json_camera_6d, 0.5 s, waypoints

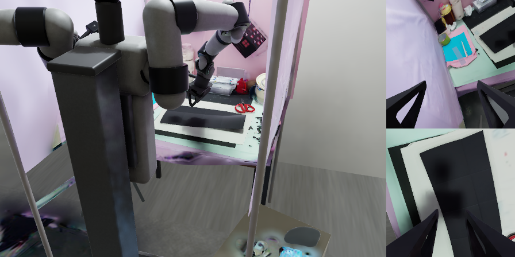R 6 -110 1395, -28 75 60, 50 -43 76, 43. L -367 -256 1210, 21 15 97, 74 62 -26, 89. Camera 720, 0 -86 -52
{"right": {"position": [0.006, -0.110, 1.395], "rotation": [-0.823, -0.511, 0.250, 0.495, -0.428, 0.756], "gripper": 0.043}, "left": {"position": [-0.367, -0.256, 1.210], "rotation": [0.642, -0.766, -0.018, 0.737, 0.624, -0.260], "gripper": 0.089}}

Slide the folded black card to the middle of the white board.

{"right": {"position": [0.008, -0.145, 1.336], "rotation": [-0.720, -0.557, 0.414, 0.663, -0.375, 0.648], "gripper": 0.090}, "left": {"position": [-0.367, -0.256, 1.210], "rotation": [0.642, -0.766, -0.018, 0.737, 0.624, -0.260], "gripper": 0.089}}
